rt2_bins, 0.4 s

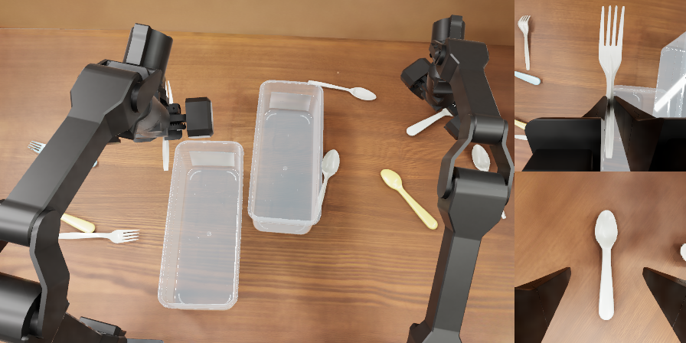R 535 -372 42, 20 -32 -93, -85 -53 0, 86. L 377 185 181, 37 0 -93, 10 -99 4, 6. Camera -6 10 808, 44 1 -90, 4 -100 1

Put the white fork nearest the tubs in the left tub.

0 128 128 127 128 128 128 0 69 79 80 127 159 127 255
